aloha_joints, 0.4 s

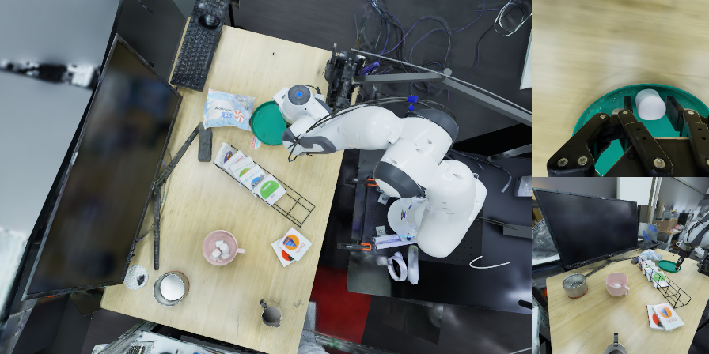R joints -27 31 -5 -123 7 154 -39, 473 -310 25, 0 -1 -100, 0 100 -1, 43. Camera 526 93 1406, 1 -13 -99, -99 -12 0
[-0.479, 0.541, -0.086, -2.146, 0.125, 2.690, -0.675, 0.49]

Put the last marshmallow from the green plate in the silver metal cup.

[-0.478, 0.531, -0.086, -2.152, 0.124, 2.685, -0.674, 0.48]
